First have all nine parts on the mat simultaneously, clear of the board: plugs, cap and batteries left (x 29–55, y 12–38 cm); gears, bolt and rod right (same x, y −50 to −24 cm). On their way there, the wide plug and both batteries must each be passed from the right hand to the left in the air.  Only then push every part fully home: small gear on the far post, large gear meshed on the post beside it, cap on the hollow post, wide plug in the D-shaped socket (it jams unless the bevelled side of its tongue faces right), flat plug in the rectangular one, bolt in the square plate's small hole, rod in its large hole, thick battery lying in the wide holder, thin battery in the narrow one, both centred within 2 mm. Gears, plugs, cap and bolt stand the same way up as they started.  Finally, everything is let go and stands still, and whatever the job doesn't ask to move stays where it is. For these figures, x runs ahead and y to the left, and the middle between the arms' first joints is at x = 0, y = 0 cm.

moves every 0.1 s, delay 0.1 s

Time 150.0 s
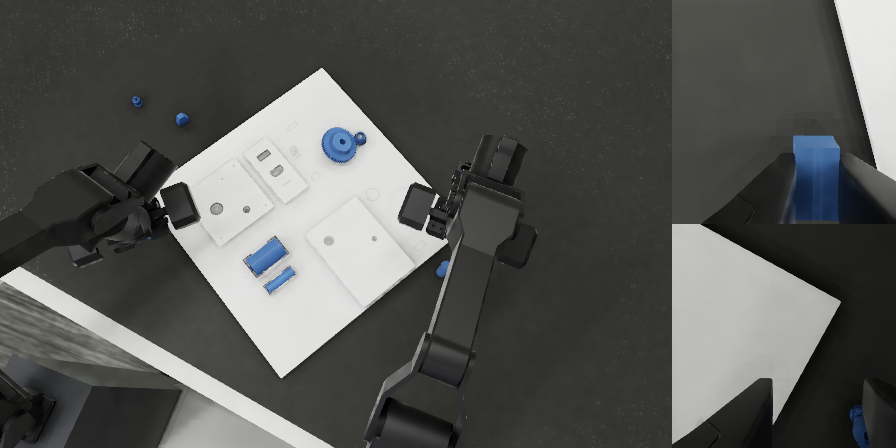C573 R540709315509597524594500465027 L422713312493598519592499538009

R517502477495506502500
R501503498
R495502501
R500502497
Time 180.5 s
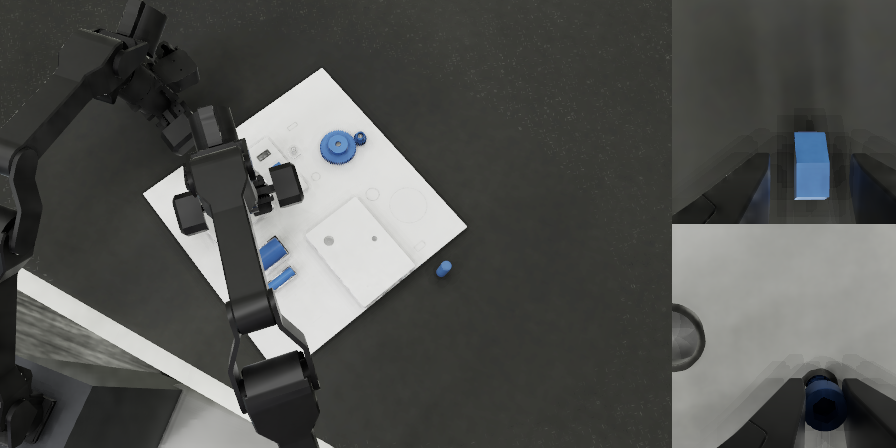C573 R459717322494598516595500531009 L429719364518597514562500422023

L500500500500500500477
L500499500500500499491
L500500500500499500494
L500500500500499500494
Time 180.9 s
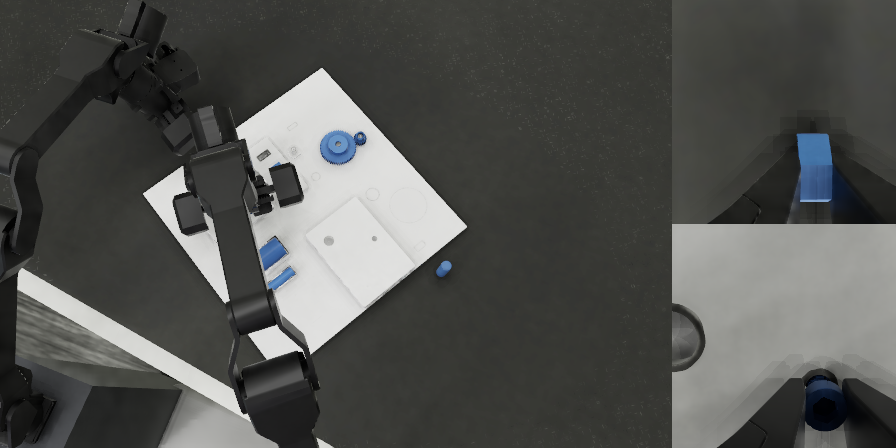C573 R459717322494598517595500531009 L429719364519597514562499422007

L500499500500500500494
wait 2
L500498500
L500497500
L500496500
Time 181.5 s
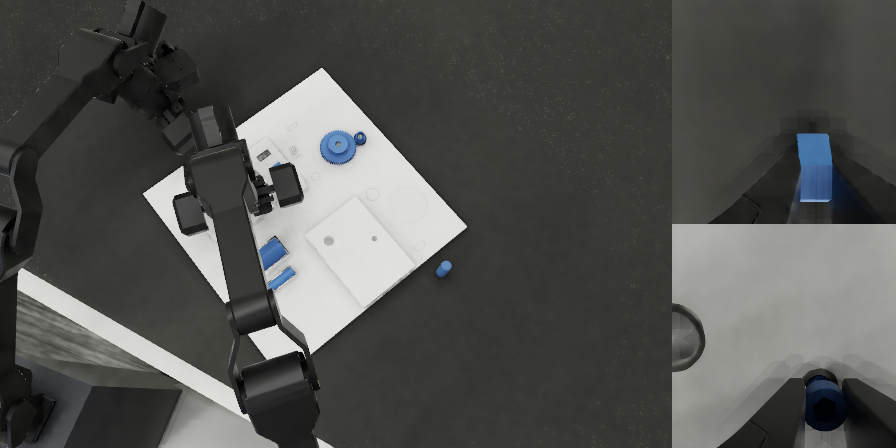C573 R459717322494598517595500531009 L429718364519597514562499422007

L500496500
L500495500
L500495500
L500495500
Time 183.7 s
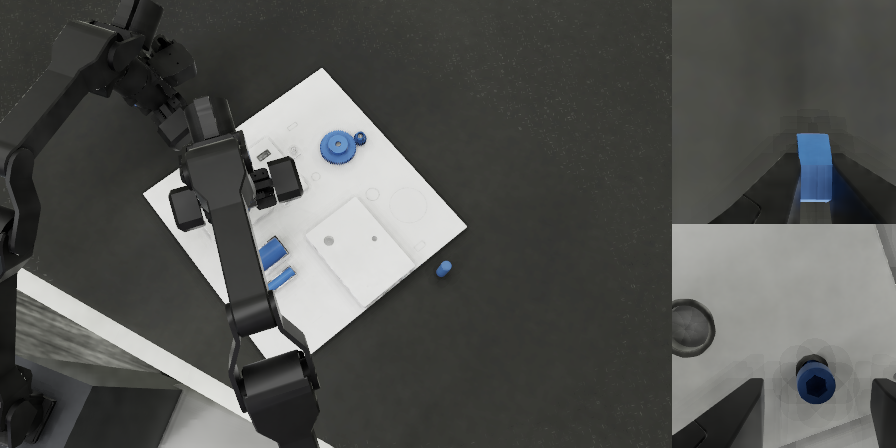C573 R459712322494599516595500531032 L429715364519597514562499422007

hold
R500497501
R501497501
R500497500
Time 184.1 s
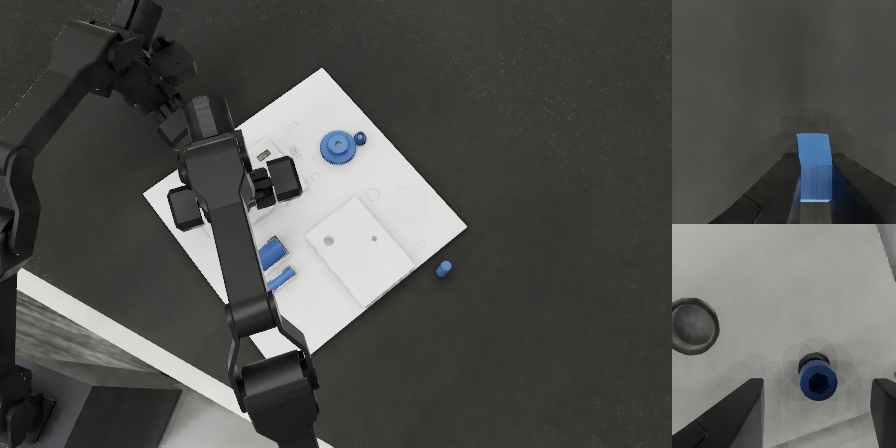C573 R459711322494599516595500531032 L429715364519597514562499422007

hold
hold
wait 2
R507499501500502500500
R527497502500506501500
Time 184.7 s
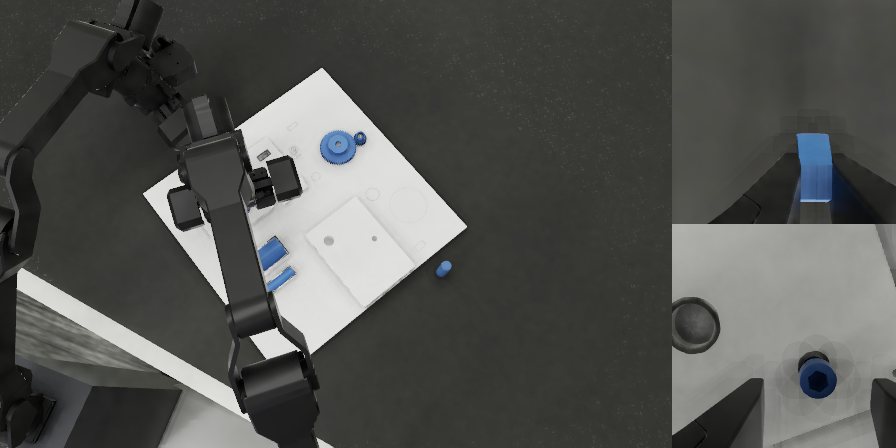C573 R459711322494598516595500530032 L429715364519597514562499422007

R554495502501512500500
R578494498501517500500
R593493490502521500500
R600494480502523500500
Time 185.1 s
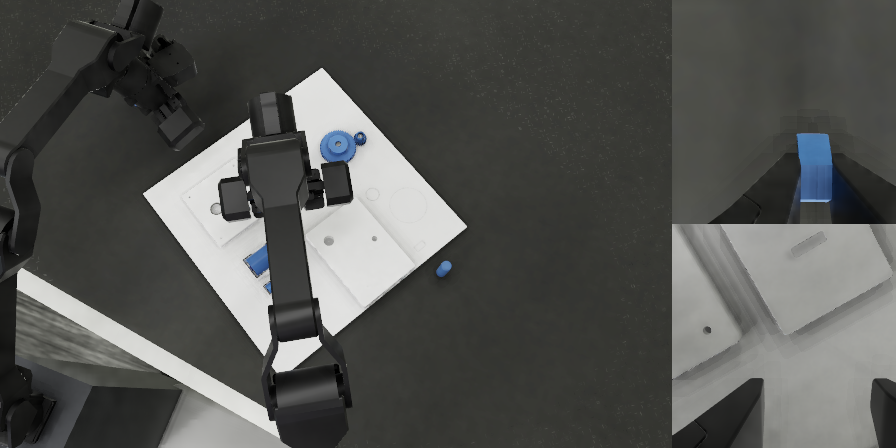C573 R483708322497598518599500513032 L429715364519597514562499422007

R599496468502524500500
R592498458502523500500
R580500453502522499500
R563502455502519499500
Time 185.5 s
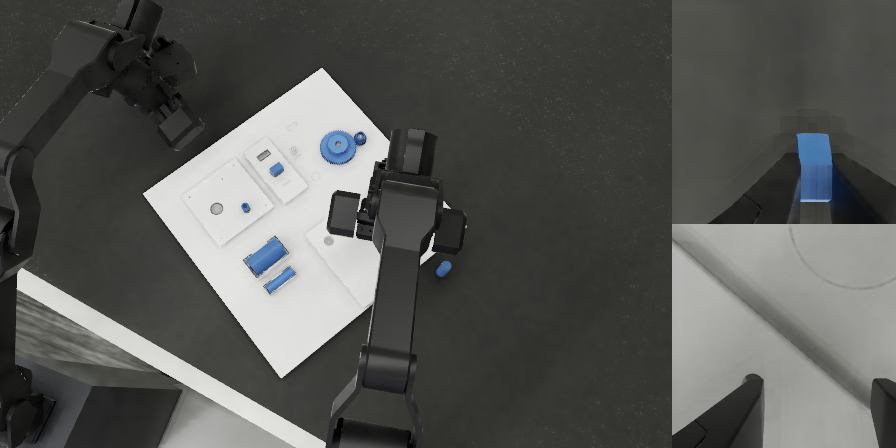C573 R521706309504598521598500479032 L429715364519597514562499422007

R545502462501514500500
R526501476501508500500
R510500490501503500500
hold
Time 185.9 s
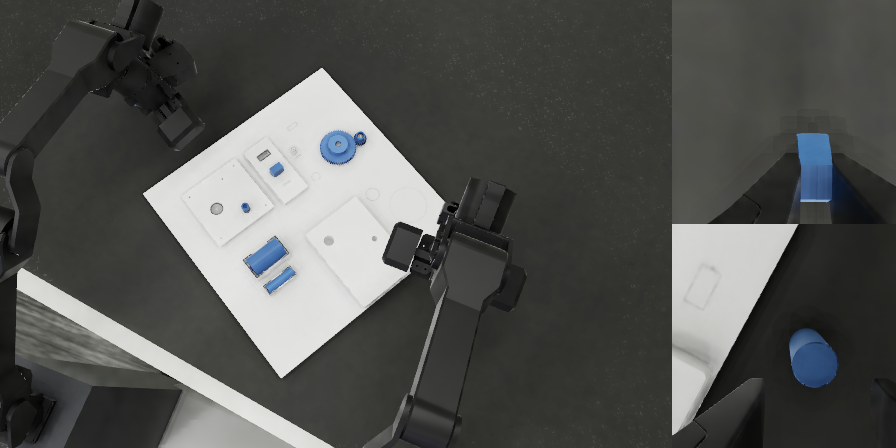C573 R538707296509597522593500462032 L429715364519597514562499422007

hold
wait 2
L512499497
L539497486
L569494472501500499494
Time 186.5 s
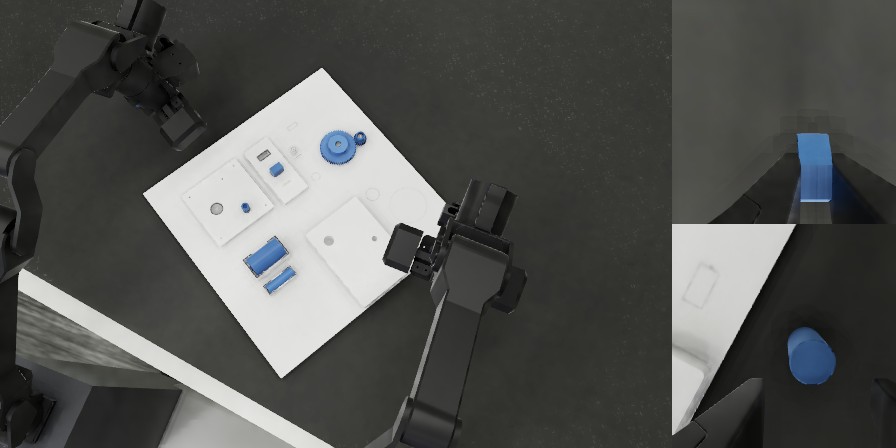C573 R537707296509597522593500463032 L435714362518597514562499422007

L583493461501499498494
L575493459
L550494469
L520497487
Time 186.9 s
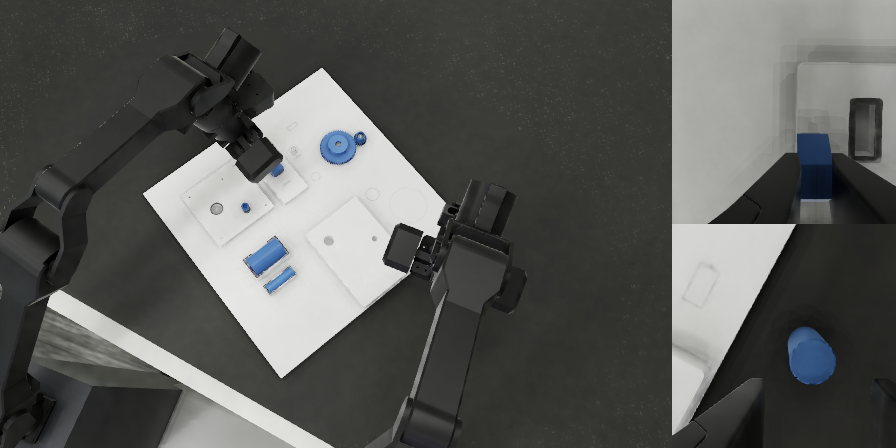C573 R537707296509597522593500463032 L462712348520597515563499422007

L502499499
L498499502
hold
hold
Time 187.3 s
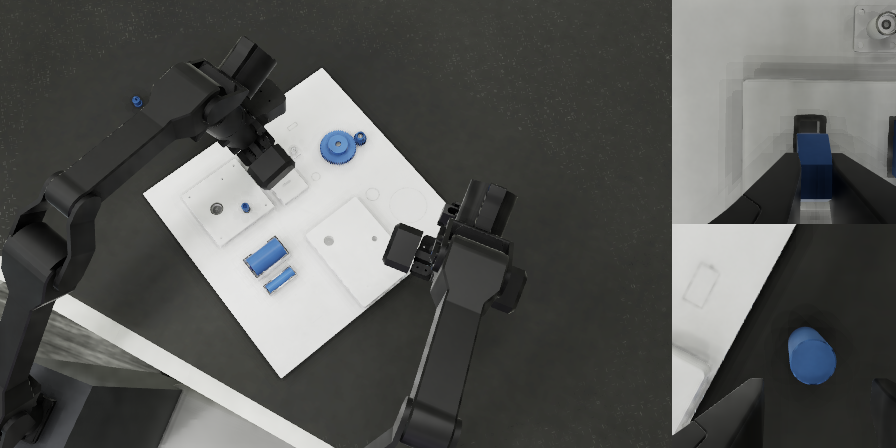C573 R537707296509597522593500463032 L465712347520597515563499423007

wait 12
R500505501 L500501500
R501510503 L501502500
R501513503 L501505500
R501514503 L501509500
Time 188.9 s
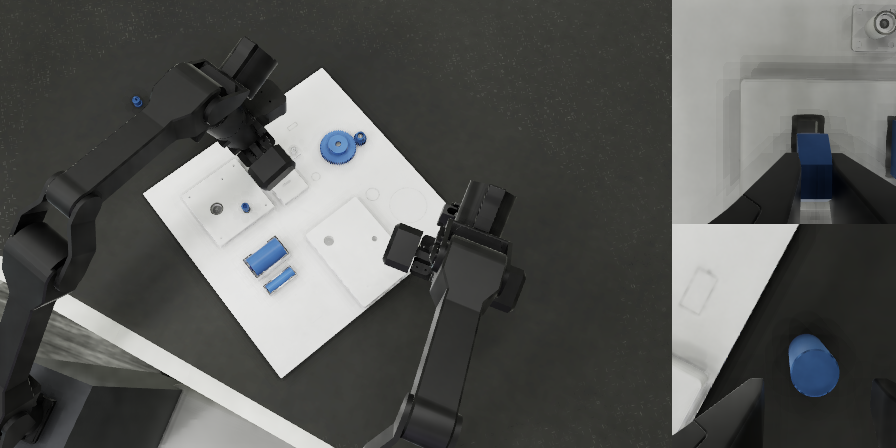C573 R538710297509597522593500463032 L465713347519597515563499422007

R500509502 L500507500
R500508502 L500506501
R501508502 L501507500
R501508501 L501506500
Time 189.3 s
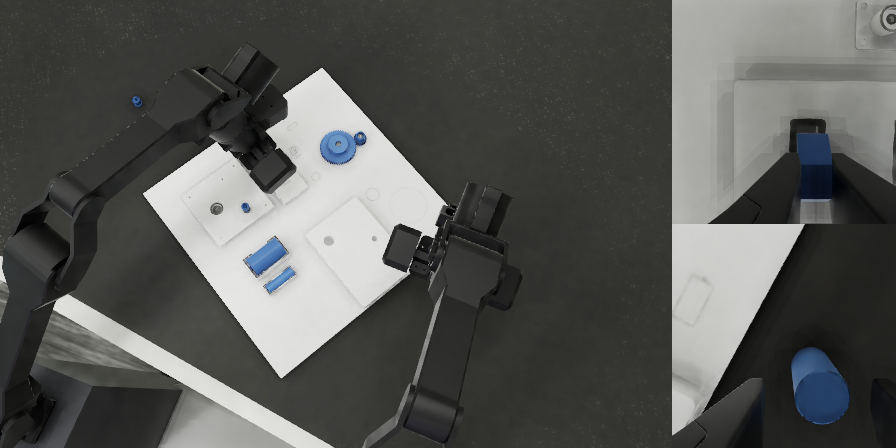C573 R538713298509597522593500463032 L465716347520597515563500422007

R501506501 L500506501
R500505501 L500508500
R500504500 L499507500
R500502500499501500476 L499504500
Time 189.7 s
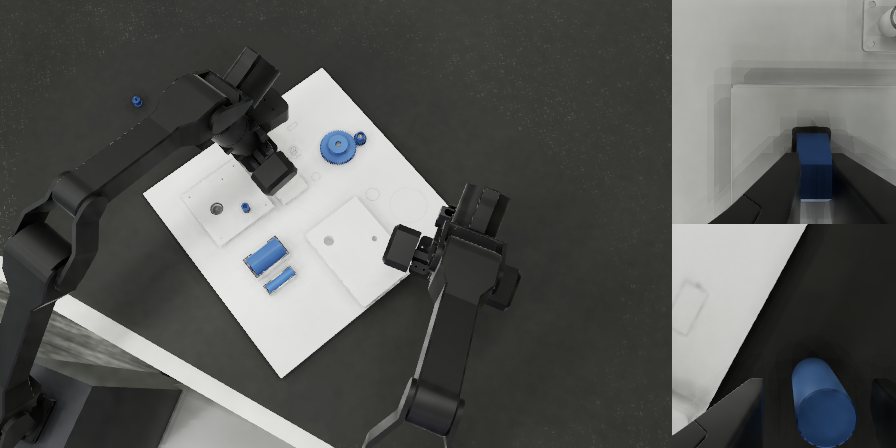C573 R538715298509597522593500463032 L465718347520597516563500422007

R500501500499501500476 L500502500
R500501500500500500490 L500502499
hold
L500503499
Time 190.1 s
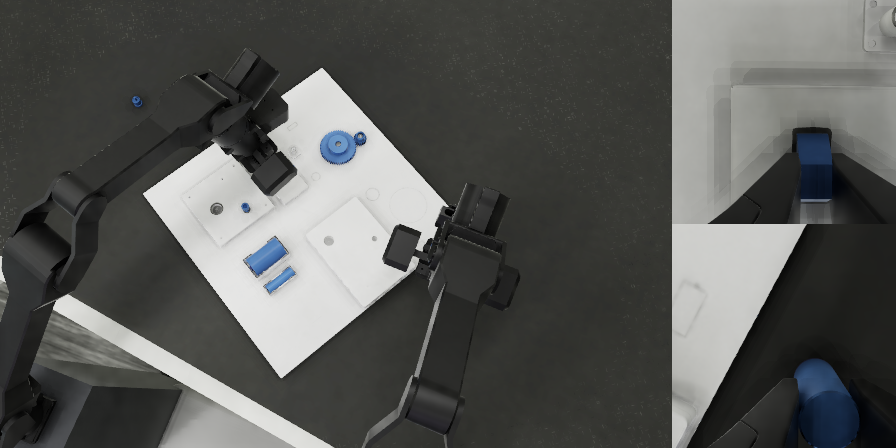C573 R538715298509597522593500462012 L465718347520597516563500422007

hold
R500501499499500500505
hold
R500497500
R500495500
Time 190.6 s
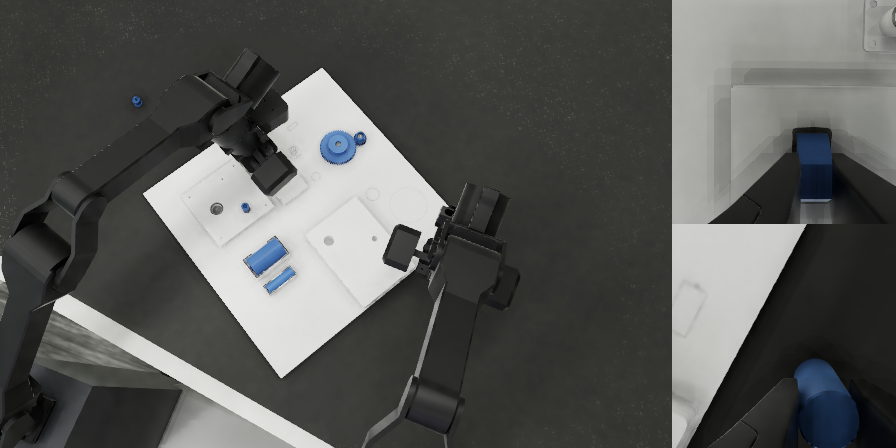C573 R538715298508597521593500462012 L465718347520597516563500422007

R500493500
R500494500
R500494500
R500495500
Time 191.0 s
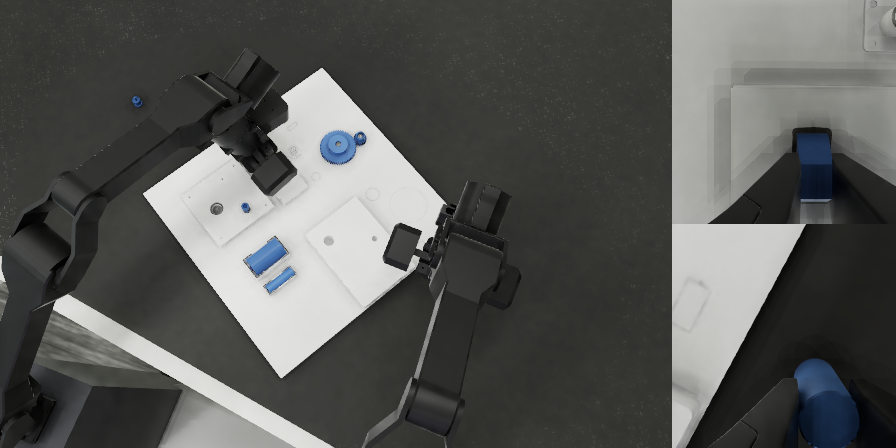C573 R538713298508597521593500462012 L465718347520597516563500422007

R500494501
R500494500
R500494500
R500496501
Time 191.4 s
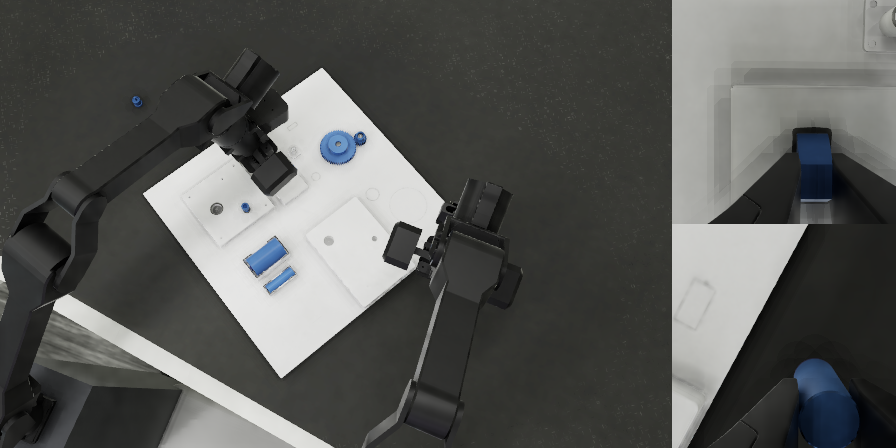C573 R538712298508597521593500462012 L465718347520597516563500422007

R500496501
R501495500
R501495500
R500494500
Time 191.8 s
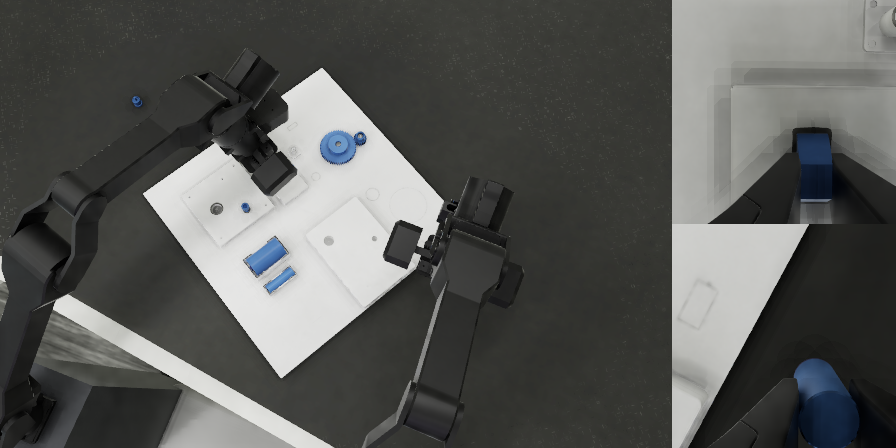C573 R538710298508597521593500462012 L465718347520597516563500422007

R500494500
R500495501
R500498501
hold
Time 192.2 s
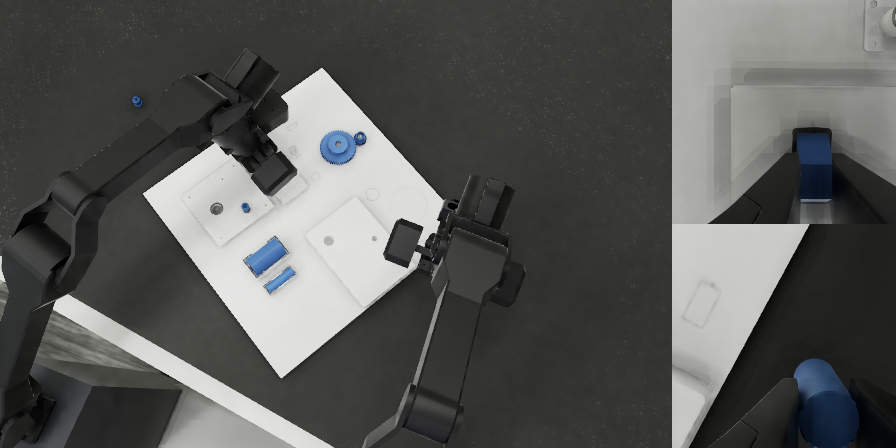C573 R538709298508597521593500462012 L465718347520597516563500422007

hold
L500499500501500499516
L500498500501500499516
L500497500500500500514
L501493501
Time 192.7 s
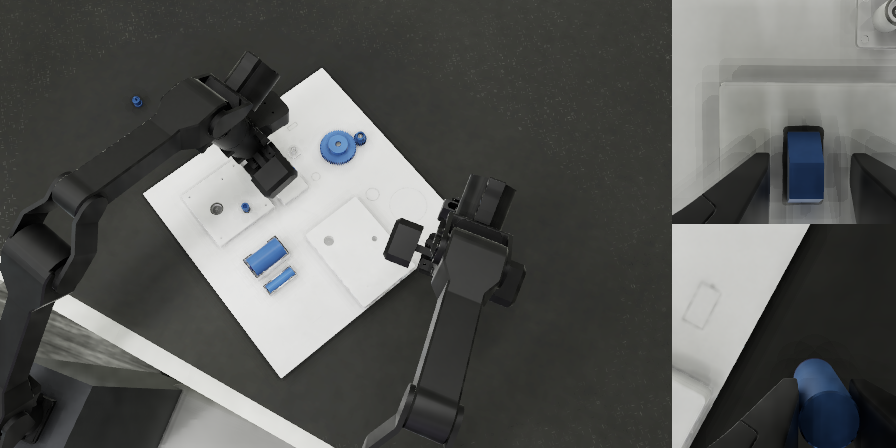C573 R538709298508597521593500462012 L465719346520597515563499422023

L501491501
L501489501
L501488501
L501488501
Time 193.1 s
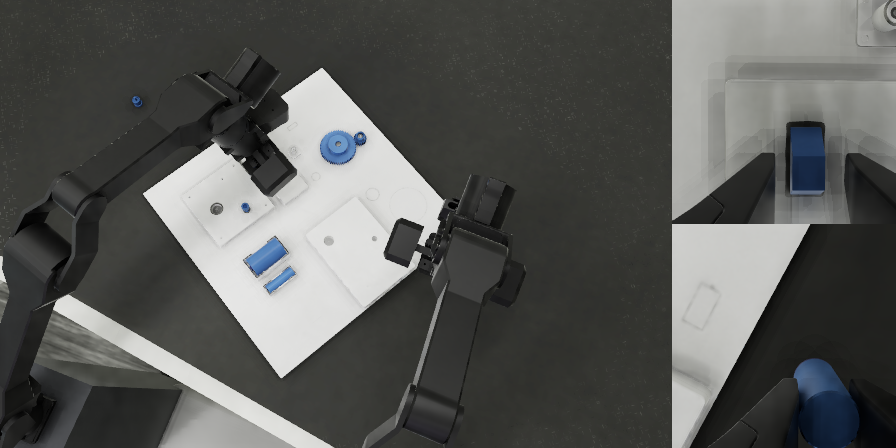C573 R538709298508597521593500462012 L465717346519597515563499422020

L501484501501500499509
L500481501501500499509
L500486501
L501493500
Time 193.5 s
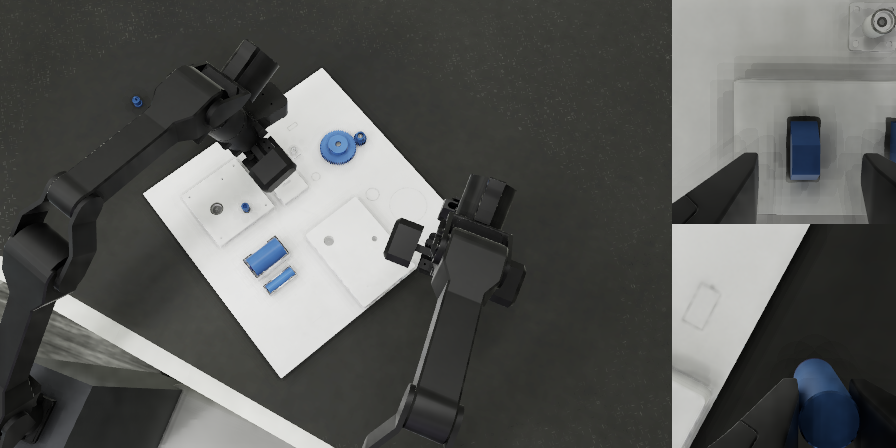C573 R538709298508597521593500462012 L465712347520597515563499422030

L501496501
L501496501
L501495501
L501495501
L501497501
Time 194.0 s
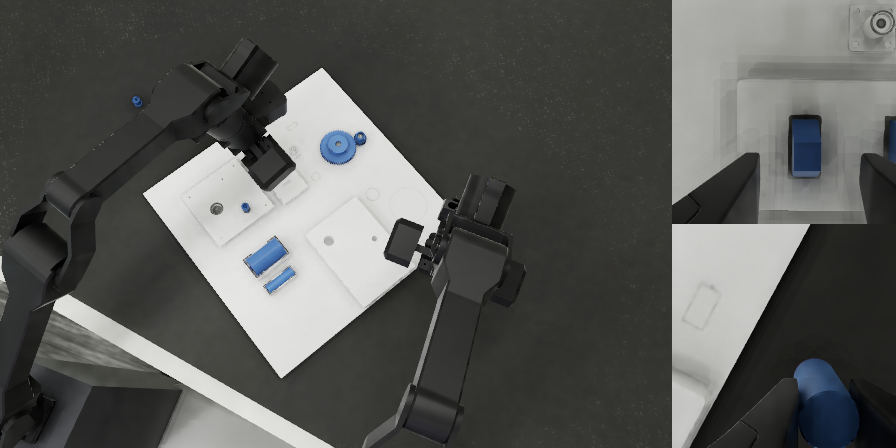C573 R538709298508597521593500462012 L465712347520597515563499422029

hold
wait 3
L488500509500496500500
L459500528502485498500
L420500549504472497500
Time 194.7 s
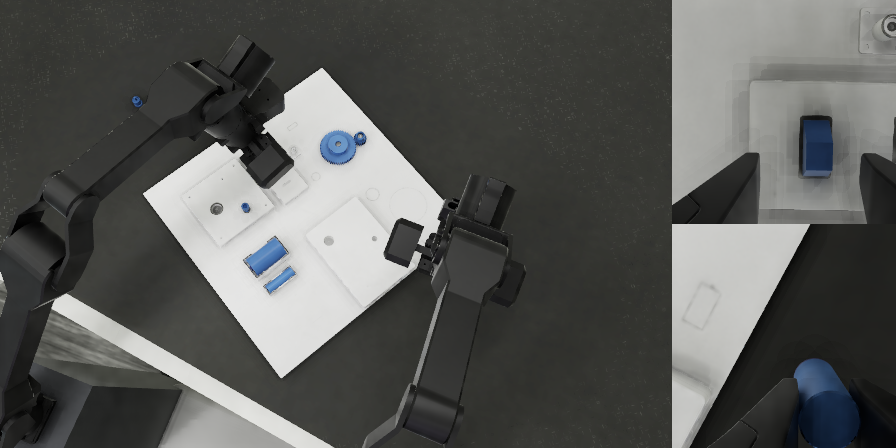C573 R538709298508597521593500462012 L462711349520597517566500425029

L391502556505462496500
L382502546506461496500
L395502529506466496500
L430501514504478498500
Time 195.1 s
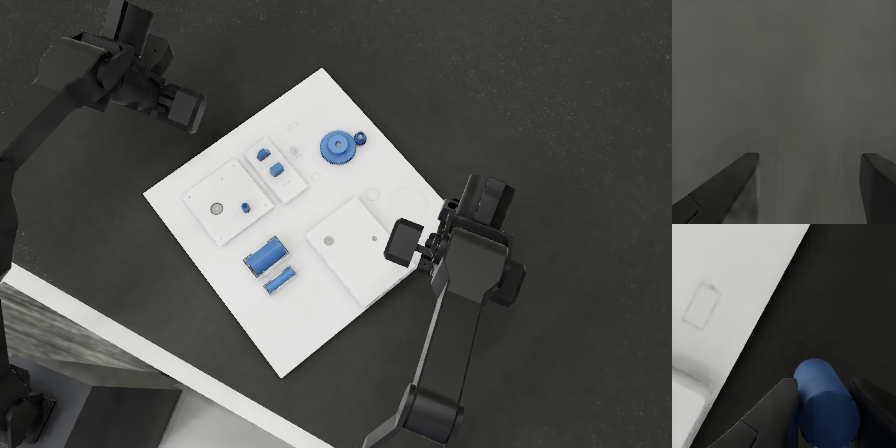C573 R538709298508597521593500462012 L420712368512594532594500466029

L472500504501491499500
L496500500
hold
hold
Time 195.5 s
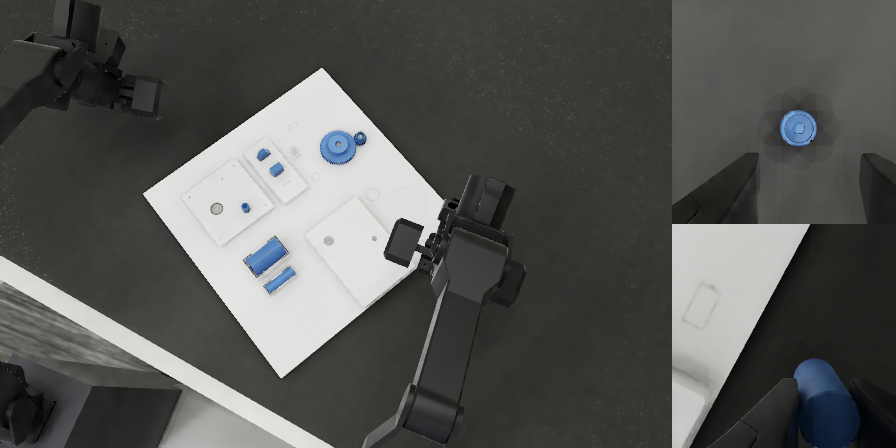C573 R538709298508597521593500462012 L408712370509593536598499478029

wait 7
R495500504500498500500
R480496518501493500500
R459494535501487500500
R435493546501481500500
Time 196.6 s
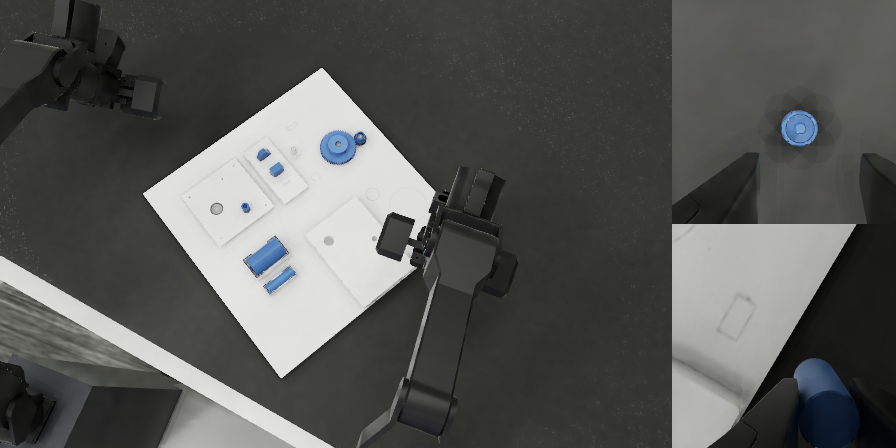C573 R530707305507597523596500471012 L408712370509593536598499479029

R414492549501477499500
R398491546501474500500
R386492536502473500500
R382495522501473500500
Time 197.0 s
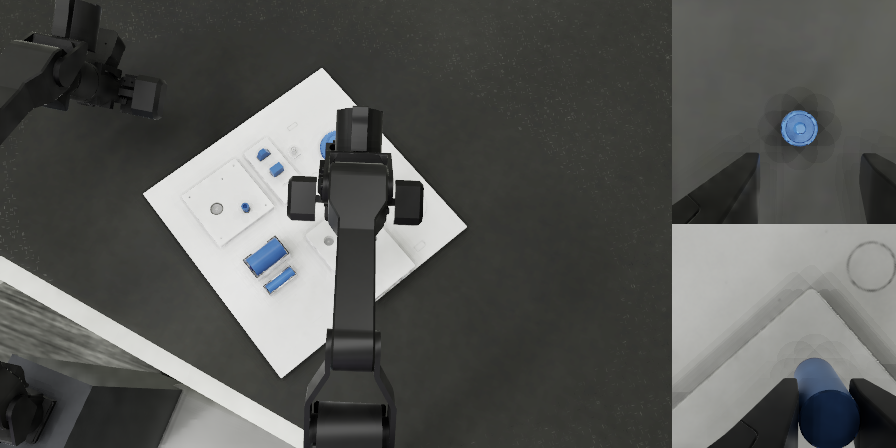C573 R497705321500597525600500501012 L408712370509593536598499479029

R386498509501475500500
R401498498501478500500
R425500493501484500500
R454500493500490500500
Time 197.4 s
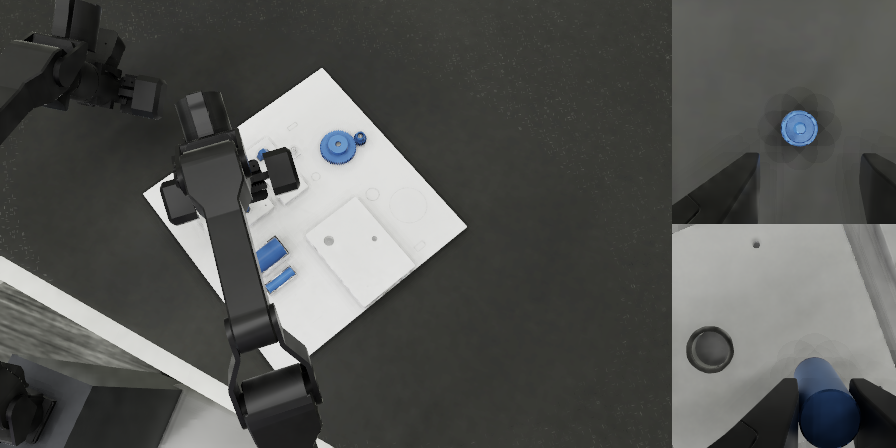C573 R454704324491596525594500533012 L408712370509593536598499479029

R482500497500496500500
R498500500
hold
hold
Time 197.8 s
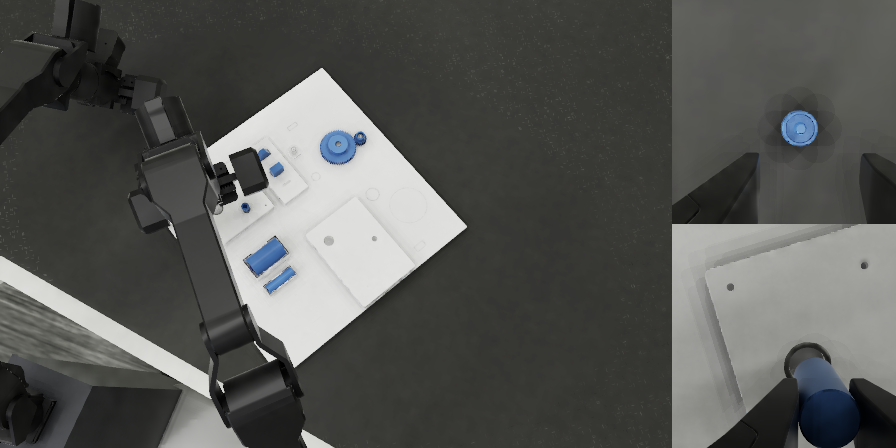C573 R447704322490596525592500539012 L408712370509593536598499479029

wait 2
R499506500498500500500 L500506502
R499512499496500499500 L499510504
R500509499497500499500 L500508502
R500507500 L500508502
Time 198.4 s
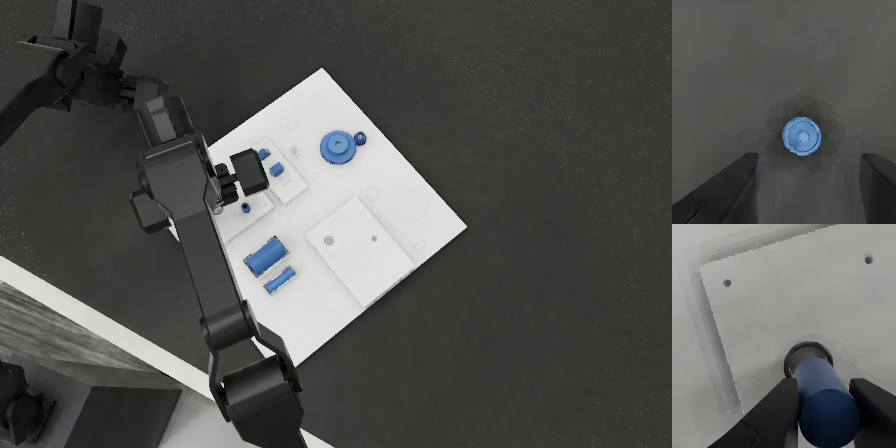C573 R447707322491597521592500539012 L408715371509593536598499479029

R499507501 L500509504
R499506500 L501508503
R500505500 L501507503
R500506500 L501507503
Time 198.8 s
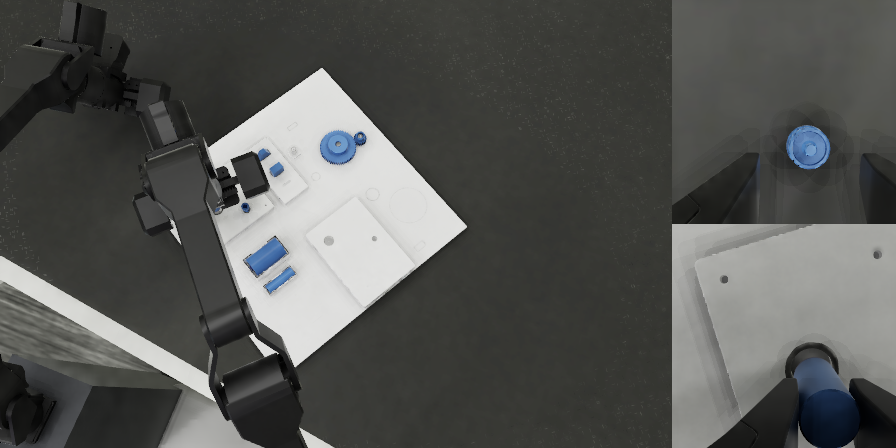C573 R447709322491597521592500539012 L408717372509593536598499479029

R500505501 L501508503
R500507501 L501505502
R500506500 L501504502
R500507500 L501503502
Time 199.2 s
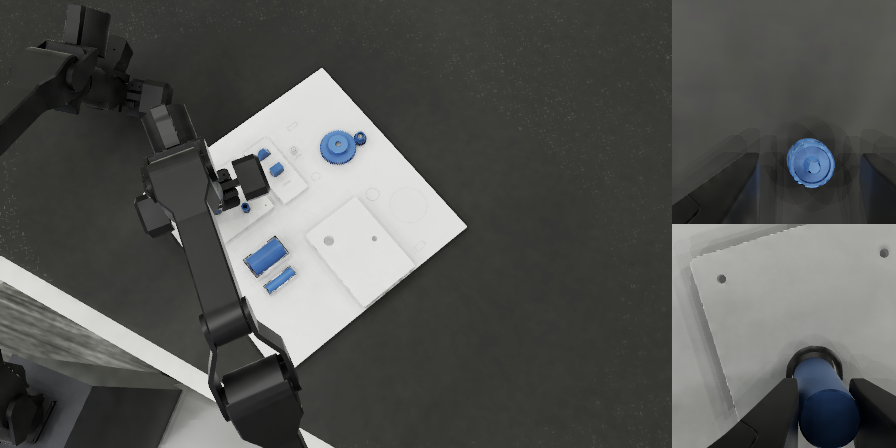C573 R447712322490597522592500539012 L408720373509593536598499479029

R500506500 L501501501501500500478
R500505500 L500500500501500500478
R500505500 L500500500500500500492
R500505500
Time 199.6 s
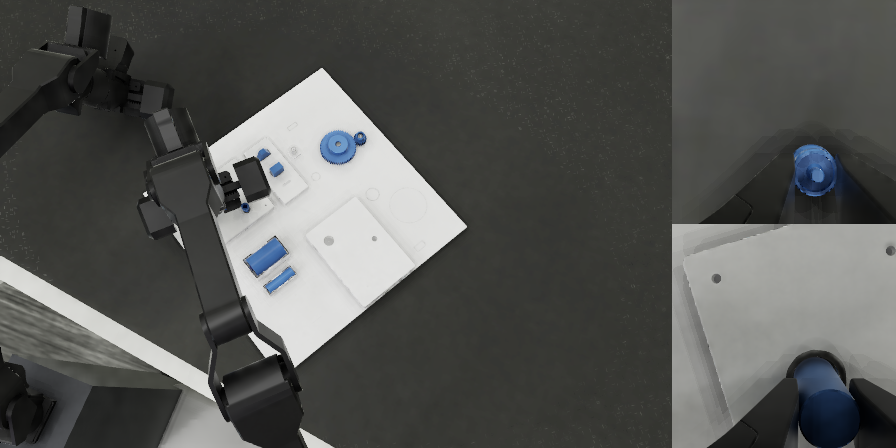C573 R447714322490597522592500539012 L408721373509593536598499479010

R501503500
R500503500
R501502500
R500502499 L500499500
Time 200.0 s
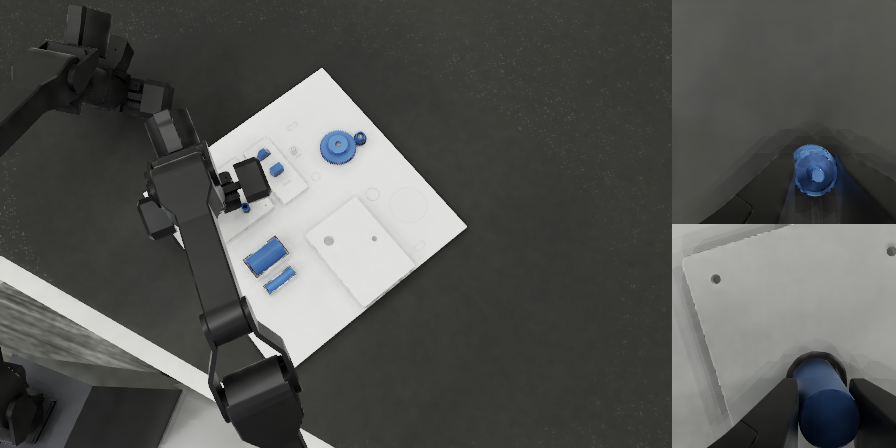C573 R447714322490597522592500539012 L409720373509593536598499479010

R500502499 L500496500
R500503499 L500496500
R501502500 L500495500
L500495500
L500494500
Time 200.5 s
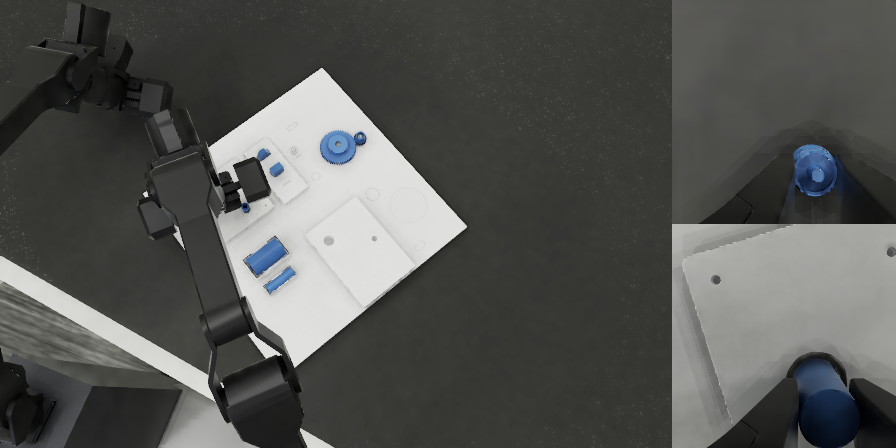C573 R447714322490597522592500539012 L408719373509593536598499479010

L500494500
L500494500
L500497500
hold
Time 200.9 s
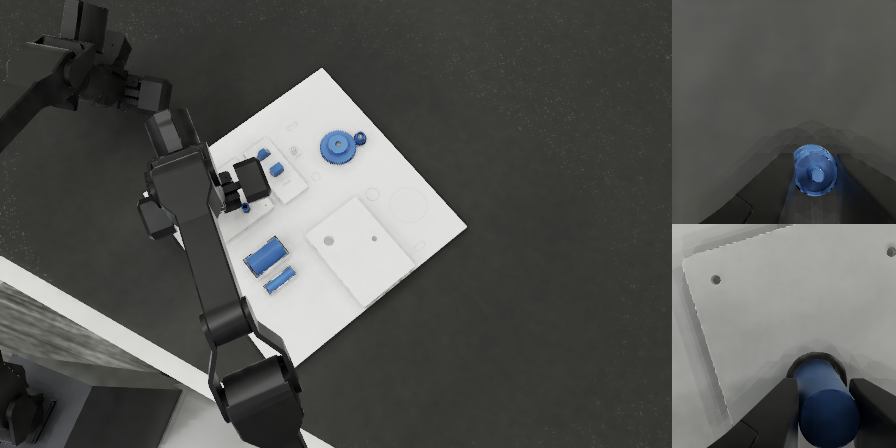C573 R447714322490597522592500539012 L409717373509593536598499479010

hold
hold
R500499500500500500515
R500498500500500500515
R500498500500500500510
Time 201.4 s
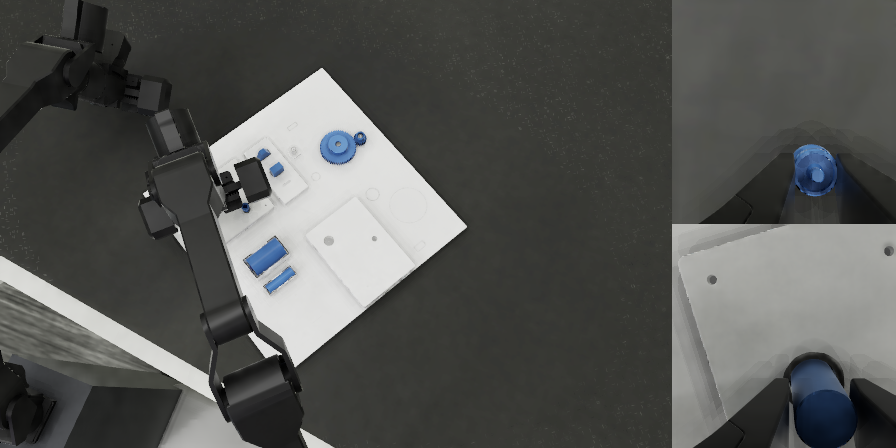C573 R447715322491597521592500539029 L409717373509593536598499479010

R499493501
R500488501
R500484501
R500482500
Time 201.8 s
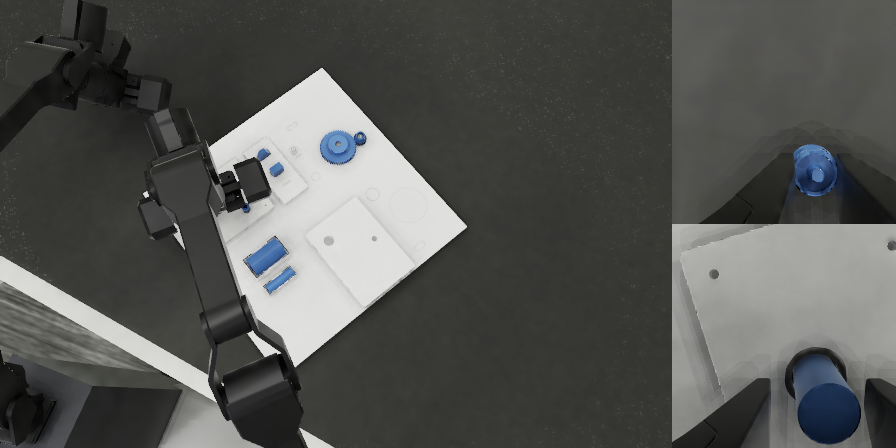C573 R447712322491597521592500539028 L409717373509593536598499479010

R500483501
R500483501502500501512
R500481501503500501512
R499487500503500501506
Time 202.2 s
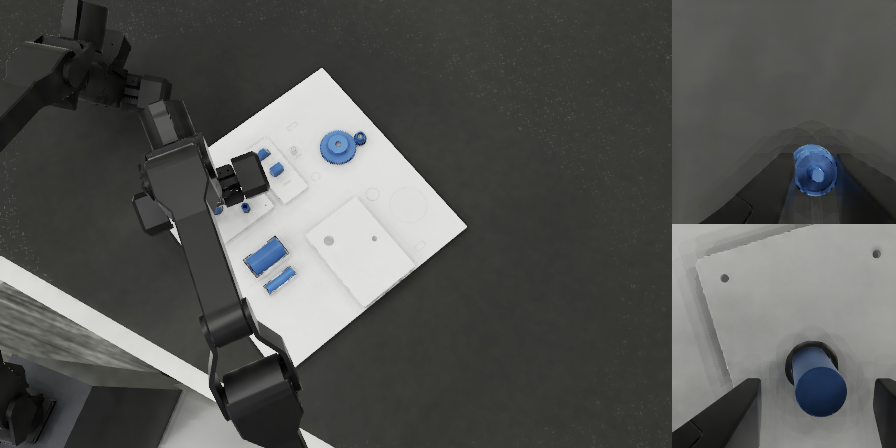C573 R447707322490597522592500539042 L409717373509593536598499479010

R500493500
R500496501
R500496501
R500495501
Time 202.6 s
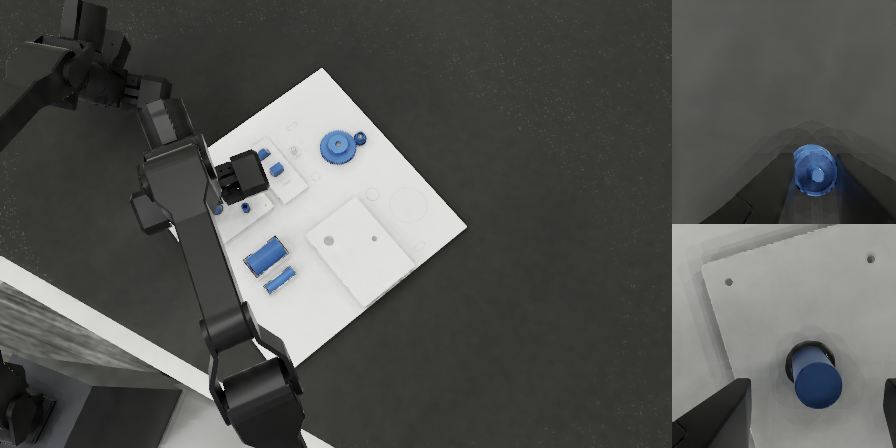C573 R447706322490597523592500539039 L409717373509593536598499479010

R500497501
R500496501
R500498500
hold
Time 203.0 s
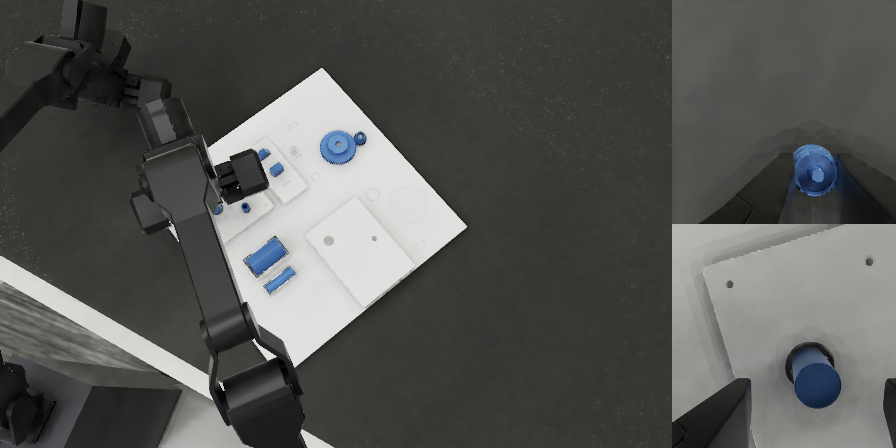C573 R447705322489597524592500539039 L409717373509593536598499479010

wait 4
R505498501500501500500
R521496502500505500500
R544491503501509500500
R565487501502513500500
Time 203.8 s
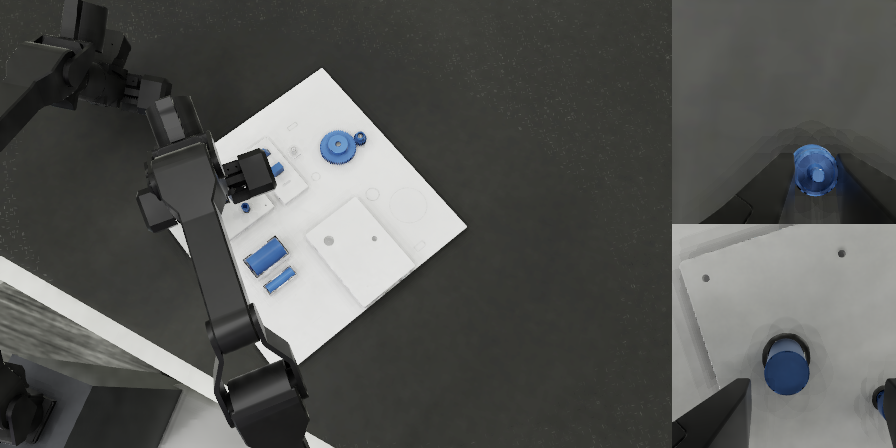C573 R455703323491596525594500533039 L409717373509593536598499479010

R578487495502516500500
R586487487502519500500
R588489477502520500500
R585491469503520500500
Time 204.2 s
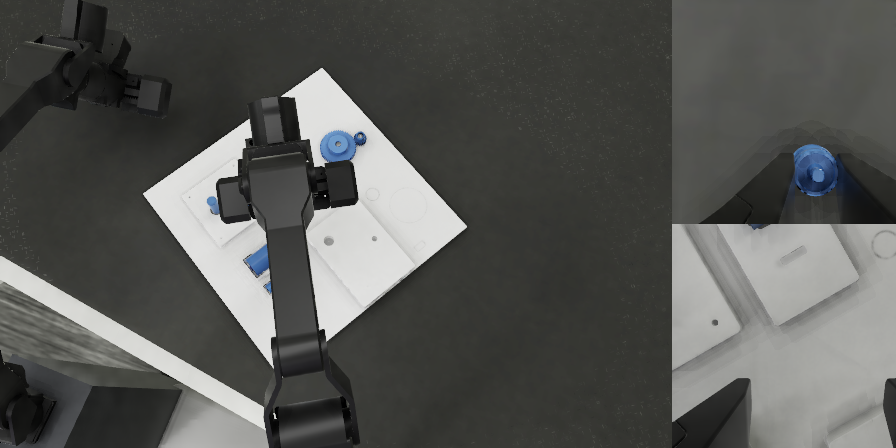C573 R488698318497596529600500509039 L409717373509593536598499479010

R577495463503519500500
R566498460502518500500
R551500463501515500500
R536501470501511500500
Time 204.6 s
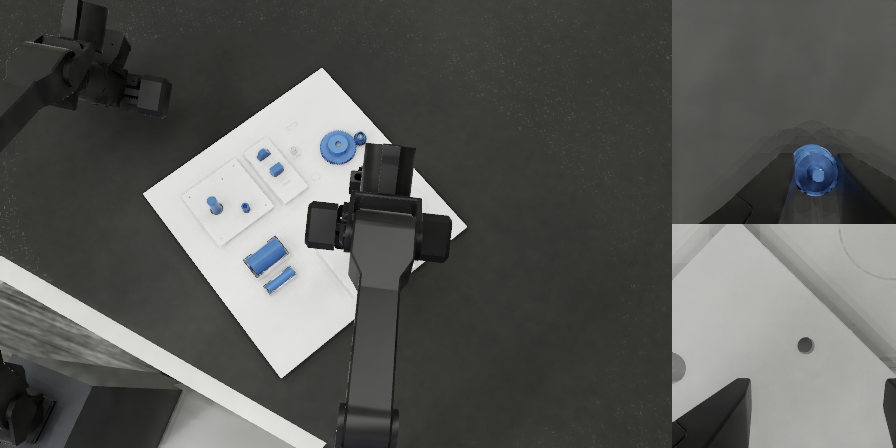C573 R513696305504595532599500486039 L409717373509593536598499479010

R521501481501506500500
R508500492
R501500498
hold
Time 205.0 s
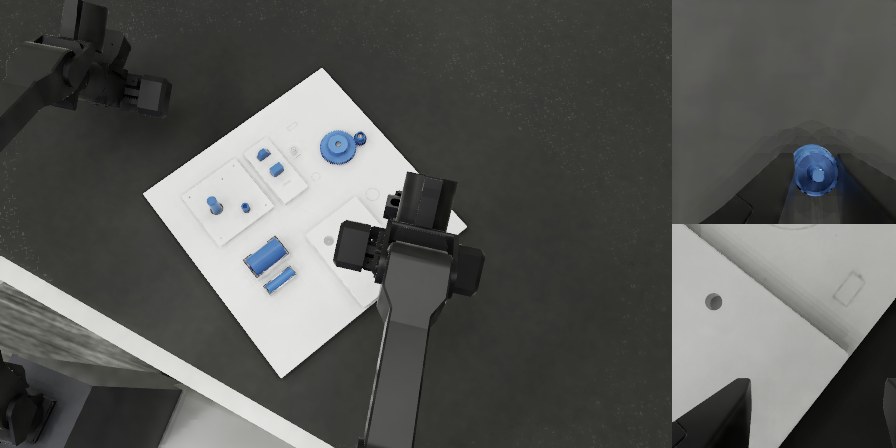C573 R521696299507594532598500478039 L409717373509593536598499479010

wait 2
L510499499500502500500
L536496496500508500500
L570494489500515500500
L596493477500521500500
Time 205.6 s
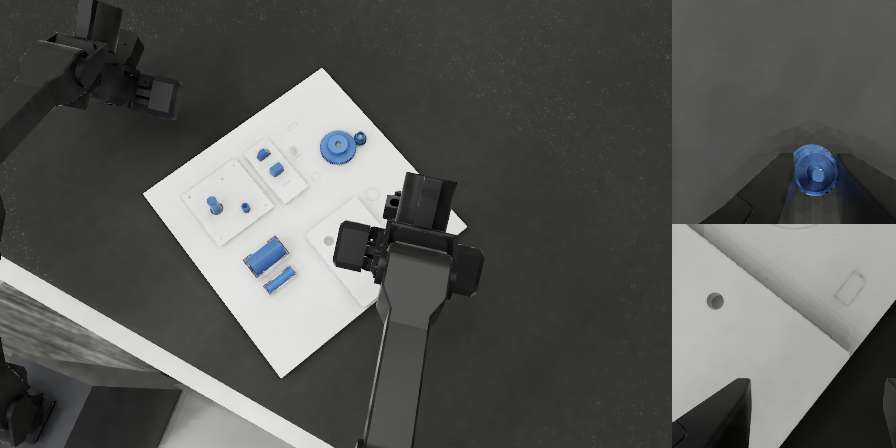C573 R521696299507594532598500478039 L422716372512593535595499469010

L609491465500524500500
L609491455499524500500
L597492449499522501500
L575493453500518500500
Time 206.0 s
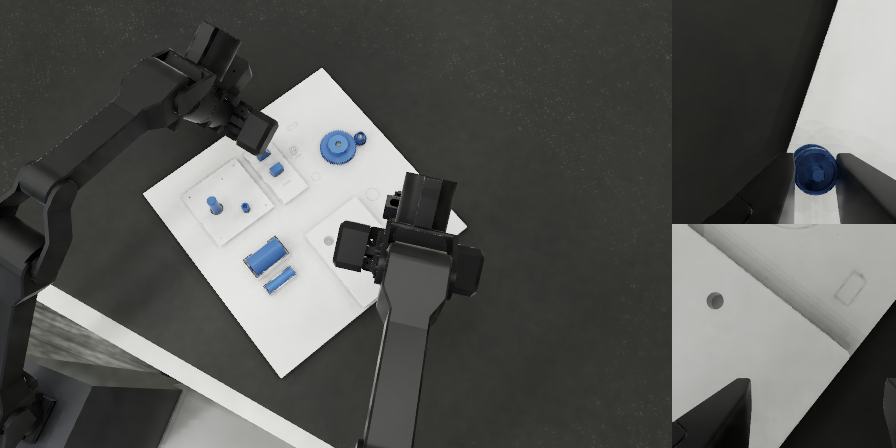C573 R521696299507594532598500478039 L465712355523593528579499439010

L545496468500511500500
L517499487500504500500
L501501499
L498501501
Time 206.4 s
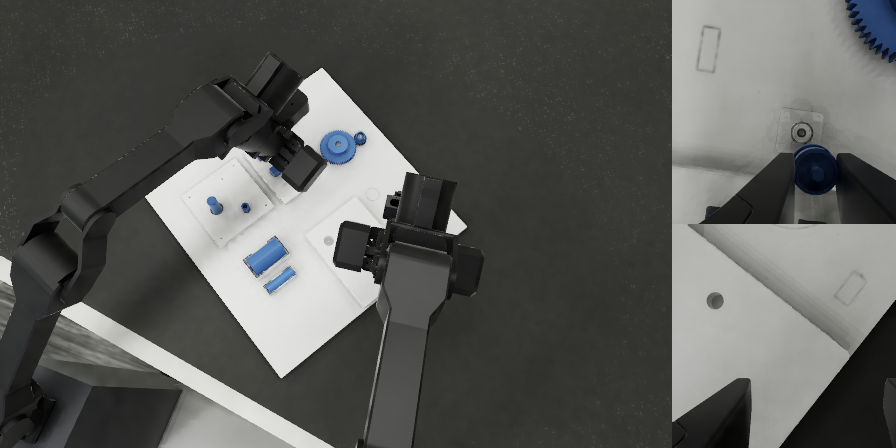C573 R521696299507594532598500478039 L476711347526593526573499432010

hold
hold
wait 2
L502501503
L505500504
